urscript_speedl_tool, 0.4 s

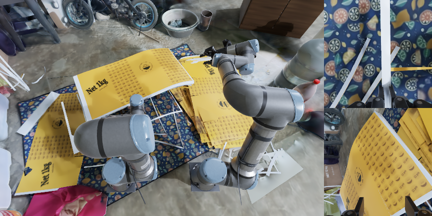R 275 807 843, -77 58 27, 54 82 -20, 60. L -151 1074 485, -5 100 -3, -43 0 90, 10. Camera 1208, 0 86 50, 100 0 0

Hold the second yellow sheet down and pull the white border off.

speedl(in_tool([0.000, 0.000, -0.002, 0.00, 0.00, 0.00]), a=5) # right
rq_move(81) # right
speedl(in_tool([0.002, 0.001, 0.115, 0.00, -0.11, 0.00]), a=5) # left
rq_move(255) # left
